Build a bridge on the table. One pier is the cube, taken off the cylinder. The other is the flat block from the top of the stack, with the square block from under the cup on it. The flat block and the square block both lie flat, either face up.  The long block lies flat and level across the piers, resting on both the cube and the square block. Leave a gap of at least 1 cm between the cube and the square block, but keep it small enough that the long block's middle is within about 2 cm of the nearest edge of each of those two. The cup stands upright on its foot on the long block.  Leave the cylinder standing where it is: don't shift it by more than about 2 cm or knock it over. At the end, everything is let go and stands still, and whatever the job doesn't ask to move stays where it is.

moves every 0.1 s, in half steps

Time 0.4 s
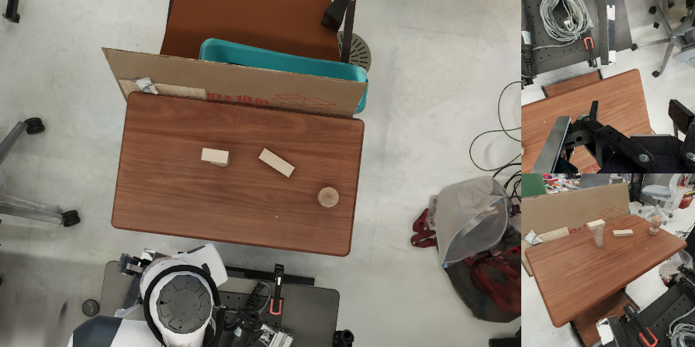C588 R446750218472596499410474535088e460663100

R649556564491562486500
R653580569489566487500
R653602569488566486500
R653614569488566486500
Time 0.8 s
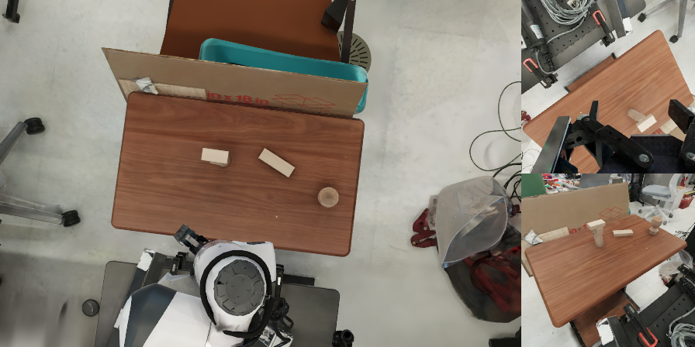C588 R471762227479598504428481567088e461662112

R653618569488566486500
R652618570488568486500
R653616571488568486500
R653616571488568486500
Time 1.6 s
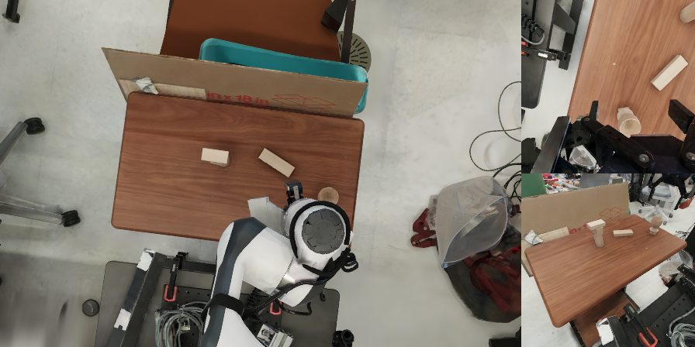C588 R514797244493600504485495599088e476669149

R643610569489560487500
R626598564491552489500
R591568551493538490500
R563542539495524494500
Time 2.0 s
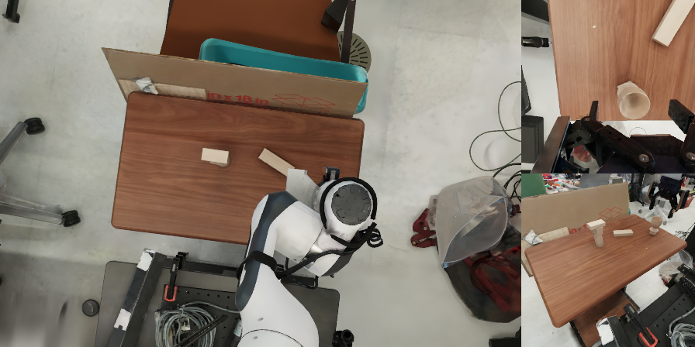C588 R530810250498600501509499600088e483678164

R537518524496514495500
R521504515498508496500
R513496507498504496500
R509496501
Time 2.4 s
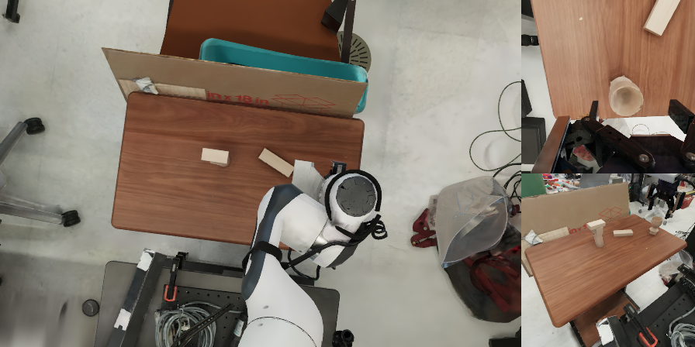C588 R533813254499600501514499599088e485681167

R508496499
R507498497
R507498497
R504498498
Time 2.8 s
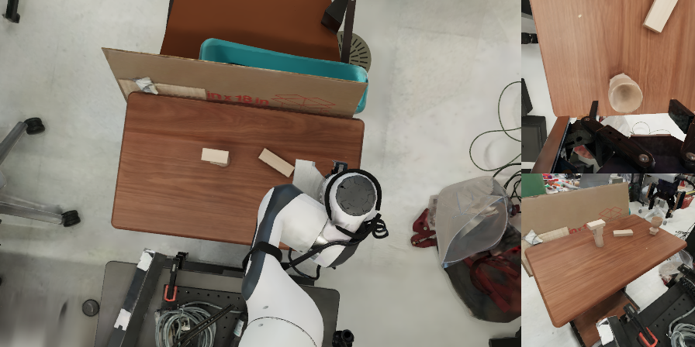C588 R534812254500600501514499599088e485681167

hold
hold
hold
hold
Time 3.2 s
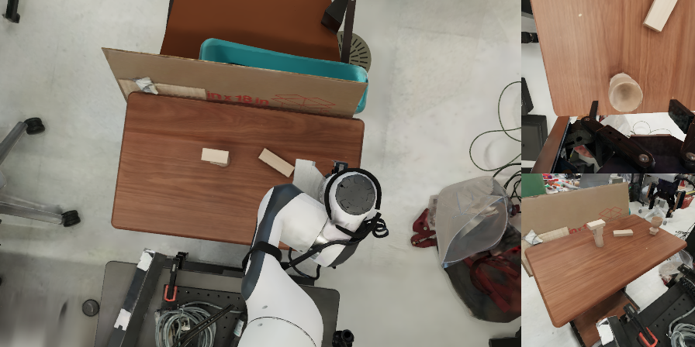C588 R534812254501600500514500599088e484681168

hold
hold
hold
R500512497
R496522495
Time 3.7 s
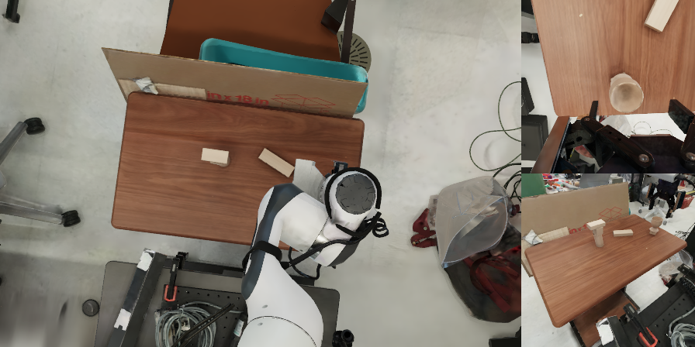C588 R534813253500600500514500599088e484682168

R496532492
R496536492
R498538496
R499538502
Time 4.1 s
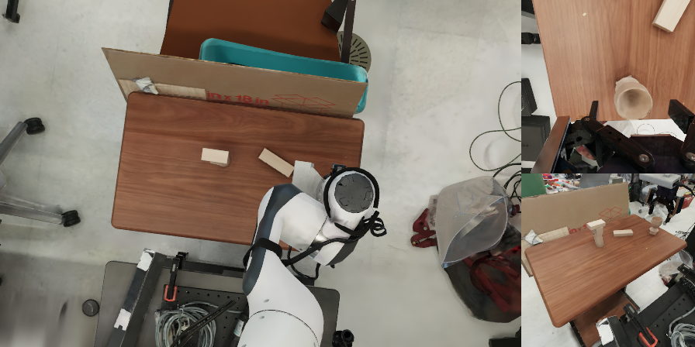C588 R534817252500600497514503599088e485683169

R499528502
R499518504
R498508506
R498502506
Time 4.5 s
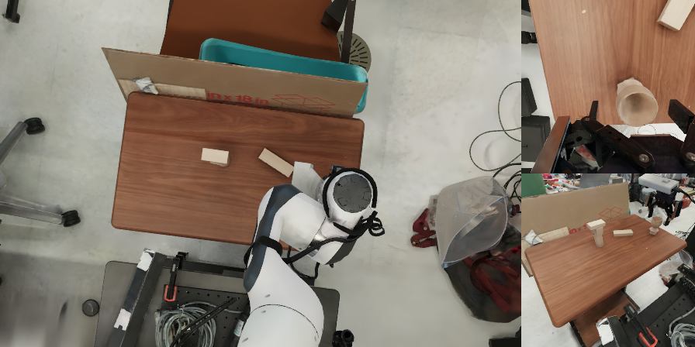C588 R534820252500600497514503599088e486685171

R498500506
R498500506
R496500502
R493502500
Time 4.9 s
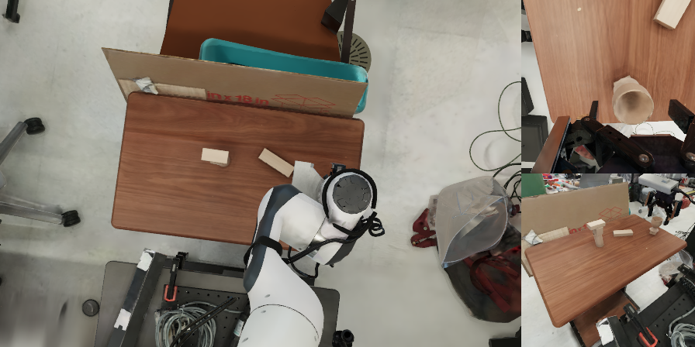C588 R535820253501600499514501599088e486685171

R492502497500500503460
R492500497500500503460
R494498498500500503460
R496496499500500503460
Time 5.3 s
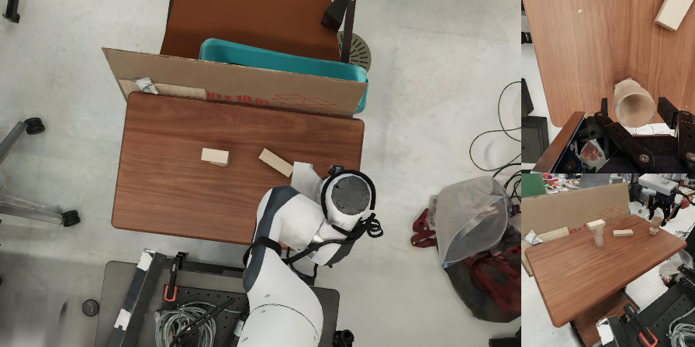C588 R534821252501600499515501599062e486685171

R497496500502500501460
R498496499502500501460
R500484497502498501460
R498472496500498500460
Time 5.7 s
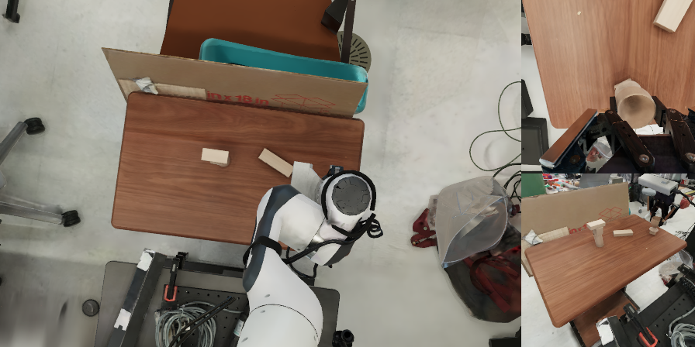C588 R534821253500600500515500599047e485685171

R470460476500500500460
R444454455
R400468420
R367482397
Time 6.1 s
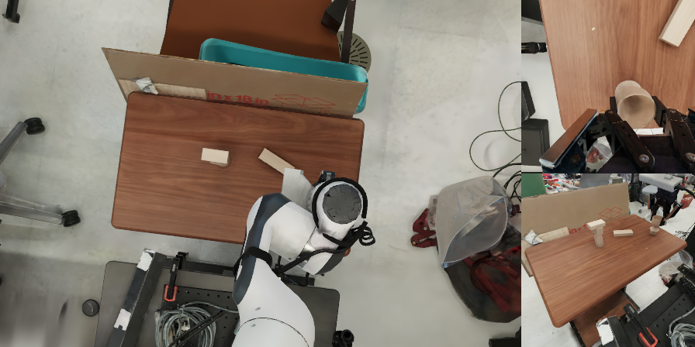C588 R528817249499600500514500599047e483680167

R375512400
R397536410
R440538439
R476534465
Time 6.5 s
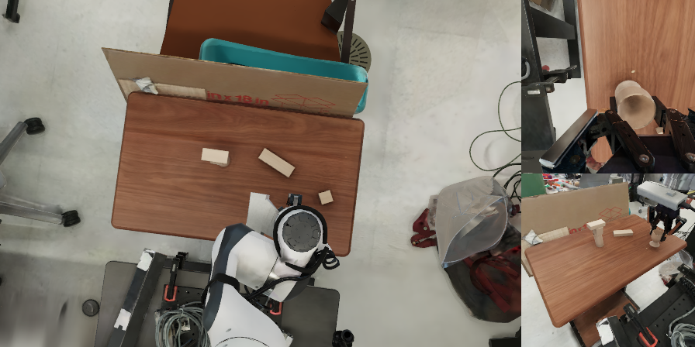C588 R511821237499600500513501599047e477674161

R498518489
R507508500
R508504506
R507504507
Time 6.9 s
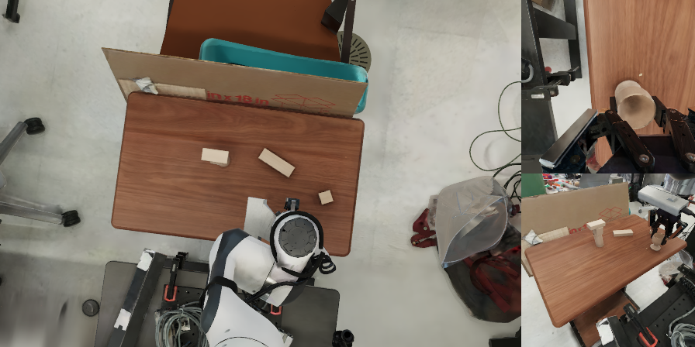C588 R509823234499600500513500599047e477674161

R508504506
R508504506
R508504506
R508504506
R506504505
R506504505
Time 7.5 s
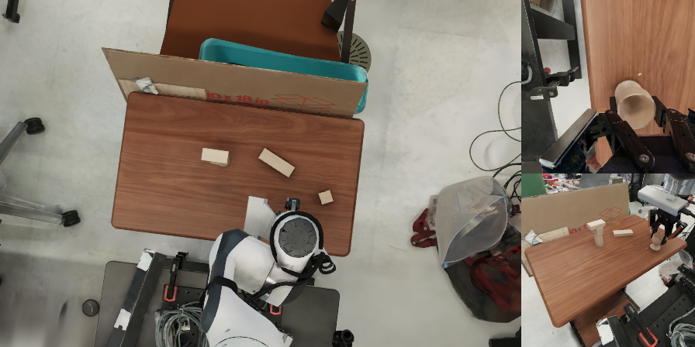C588 R510823235499600500515500599047e477674161

R506504505
R506502505
R505500506
R504500505
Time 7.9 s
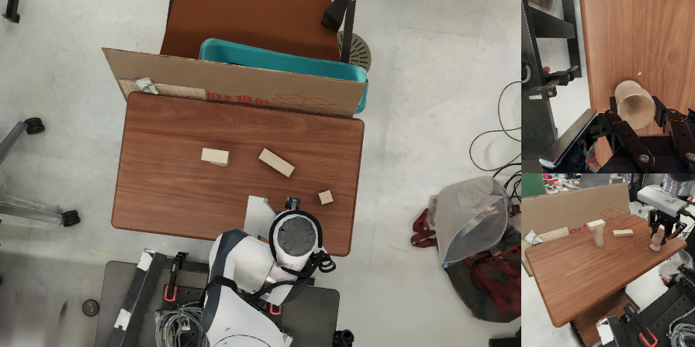C588 R510824235500600500515500599047e477675161

R503498502
hold
hold
hold
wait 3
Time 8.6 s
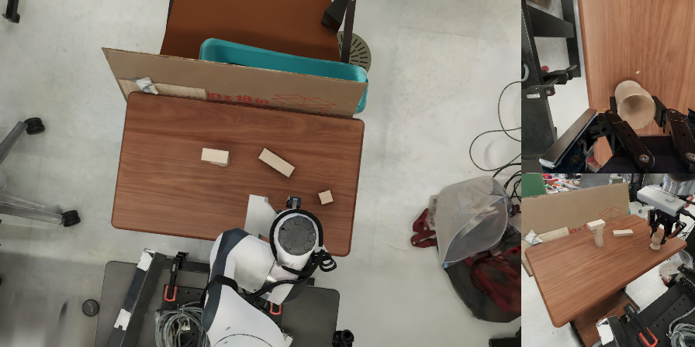C588 R511824235501600500515500599047e477675161

R498500499499500502540
R498500499499500502540
R498500499499500502540
R498500499499500502534
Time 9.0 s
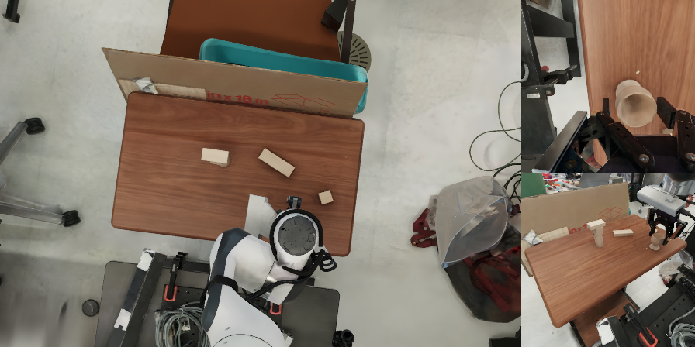C588 R511824235500600500515500599068e477675161

R498490499499500502525
R498478499499500502516
R489440509500500500507
R479404519
